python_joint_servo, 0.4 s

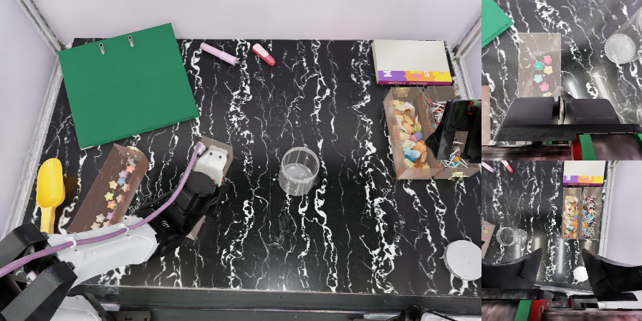R joints -18 76 75 -46 -18 -13, 334 -365 245, 71 10 -70, 6 -100 -7, 87. L joints -43 91 33 18 -17 -13, 303 90 47, 75 -29 -60, -36 -93 -1, 2. Camera 7 1 850, 41 3 -91, 3 -100 -2
right.servo_j([-0.315, 1.325, 1.302, -0.810, -0.313, -0.222])
right.gripper.move(0.087)
left.servo_j([-0.744, 1.580, 0.578, 0.320, -0.292, -0.222])
left.gripper.move(0.002)

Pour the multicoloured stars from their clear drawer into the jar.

left.servo_j([-0.744, 1.589, 0.573, 0.348, -0.293, -0.216])
left.gripper.move(0.000)
